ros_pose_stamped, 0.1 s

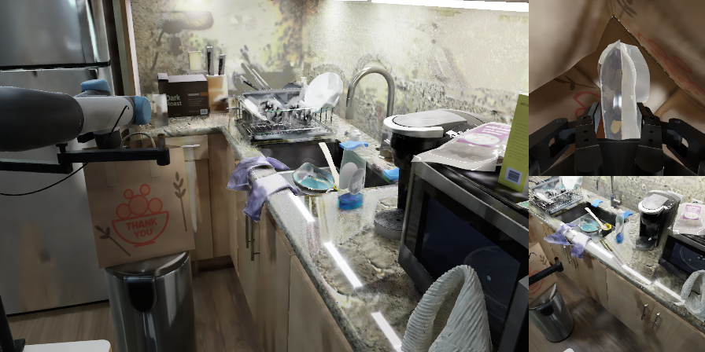R 857 -74 59, -2 -11 -99, 87 -49 3, 40. Camera -424 -395 601, 91 -9 -39, -10 -99 0
pose: {position: {x: 0.8573, y: -0.0740, z: 0.0593}, orientation: {x: 0.863, y: 0.502, z: -0.036, w: 0.041}}
gripper: {position: 0.0402}

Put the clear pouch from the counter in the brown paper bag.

pose: {position: {x: 0.8563, y: -0.0743, z: 0.0396}, orientation: {x: 0.870, y: 0.491, z: -0.034, w: 0.035}}
gripper: {position: 0.0008}
